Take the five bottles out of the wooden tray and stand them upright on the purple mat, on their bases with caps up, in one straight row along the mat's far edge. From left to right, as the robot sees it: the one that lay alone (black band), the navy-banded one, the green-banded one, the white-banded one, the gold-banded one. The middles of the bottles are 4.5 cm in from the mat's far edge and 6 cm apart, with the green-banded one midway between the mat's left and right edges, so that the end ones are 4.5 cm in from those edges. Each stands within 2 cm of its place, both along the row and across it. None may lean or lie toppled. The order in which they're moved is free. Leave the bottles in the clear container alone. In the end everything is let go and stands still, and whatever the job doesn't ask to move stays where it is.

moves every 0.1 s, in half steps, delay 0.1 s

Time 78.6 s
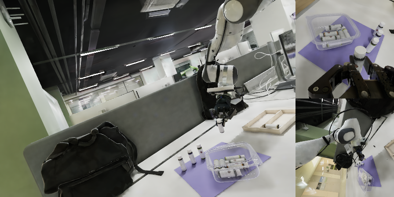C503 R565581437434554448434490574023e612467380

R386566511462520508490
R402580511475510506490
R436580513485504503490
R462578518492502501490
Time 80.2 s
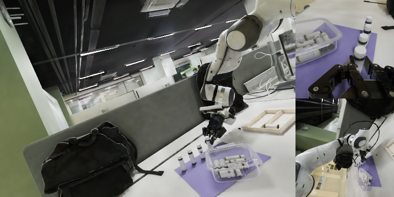C503 R548597438427542446441500581023e611487387

R501500496
R504502495
R503502497
R503502497
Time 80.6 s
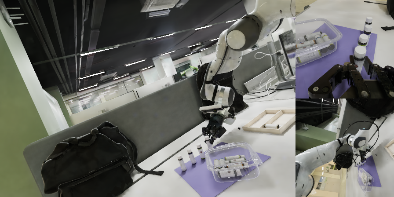C503 R548596438427542446440501580023e611487387

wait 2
R503506500
R503512500
R504514501
R503520503
R499524504
R499526504
R498532506
R498534506
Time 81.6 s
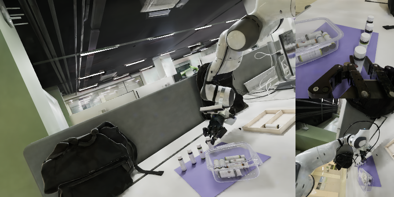C503 R549598437428542445440502580023e611487387

R497534507
R497534510
R496536512
R494532513
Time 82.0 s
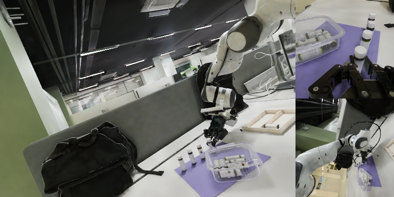C503 R549599436428542445440502580023e611488387

R494532513
R500500500500500500490
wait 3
R500500500500500500517
R500498500500500500517
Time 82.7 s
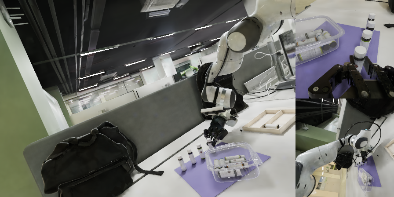C503 R549599437428542445440502580023e611488387

R500498500500500500517
R500496500500500500510
R509486505
R518476512
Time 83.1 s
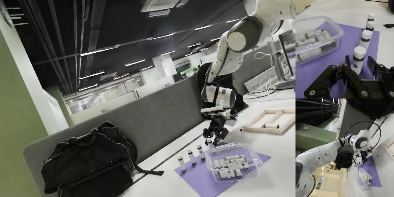C503 R549599437428542445440502580040e611488387

R542450521
R561428529
R589416523508492499500
R607412514519484495500
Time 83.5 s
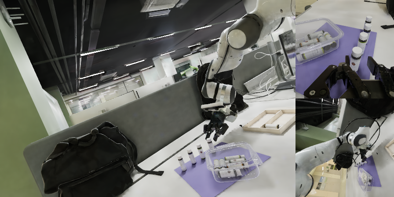C503 R554593440428543446441501580040e613485387

R608430497536474493500
R599446482550464492500
R588466471557458490500
R580484467565456486500
